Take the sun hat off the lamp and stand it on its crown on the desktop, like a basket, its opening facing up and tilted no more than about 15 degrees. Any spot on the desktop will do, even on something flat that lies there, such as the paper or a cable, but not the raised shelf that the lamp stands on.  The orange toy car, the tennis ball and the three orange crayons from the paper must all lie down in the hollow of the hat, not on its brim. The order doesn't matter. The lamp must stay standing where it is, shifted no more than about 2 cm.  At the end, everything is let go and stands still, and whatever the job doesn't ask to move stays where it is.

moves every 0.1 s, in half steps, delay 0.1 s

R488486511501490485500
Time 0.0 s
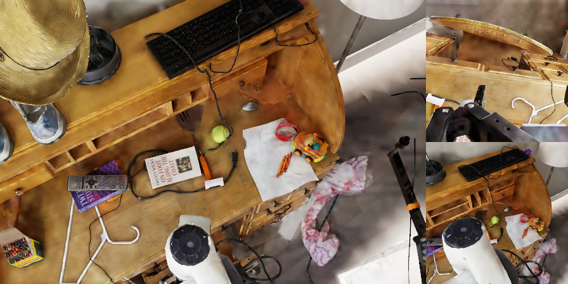C566 R486763282496600501420497440084e544680177

R475472519501482473500
R463458530500474461500
R455450540501470455500
R452448546500470451500
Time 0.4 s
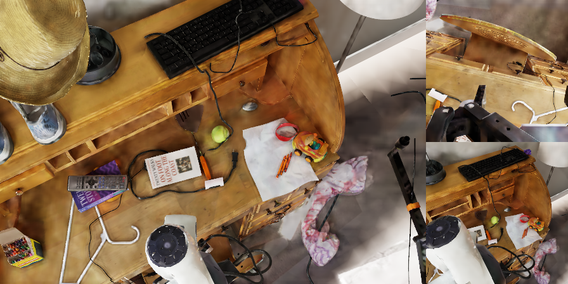C566 R482759283509600503428509431084e540678181

R453448550500470449500
R455446552500470449500
R455446552500470449500
R453444552499470451500
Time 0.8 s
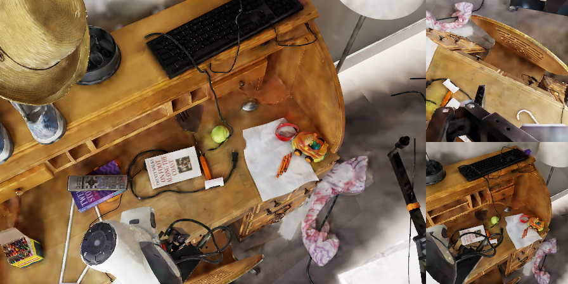C566 R475752288533594508443526422084e530677191

R453442552499470451500
R453442552499470451500
R453440550499470451500
R450440549499470451500
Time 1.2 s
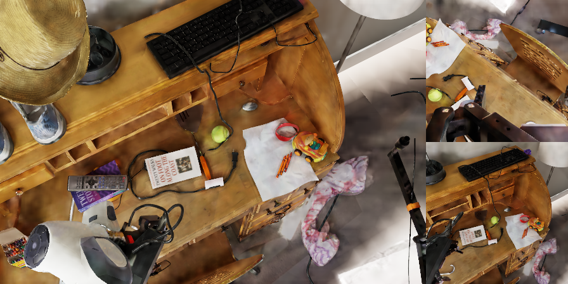C566 R469745293552584515464538415084e519678200

R449440549499470451500
R449440549499470453500
R448440547499470453500
R448440545499470453500
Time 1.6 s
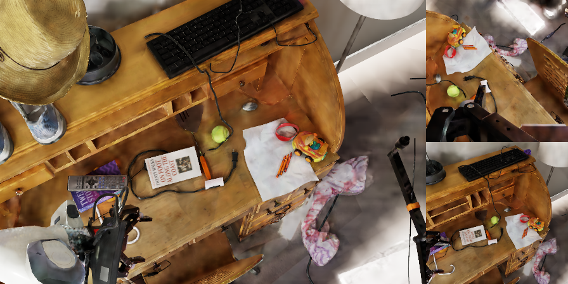C566 R463737299567569526488545411084e509681208

R448440545499470453500
R447440543499472453500
R447440543499472453500
R449440541499472453500
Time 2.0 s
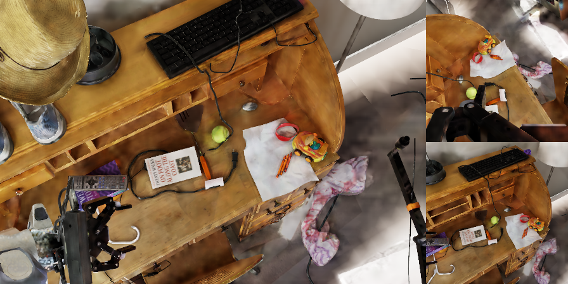C566 R456730305577551539514546412084e500685212

R449440539499472453500
R448440537501474453500
R448438537501474453500
R448440537501474453500
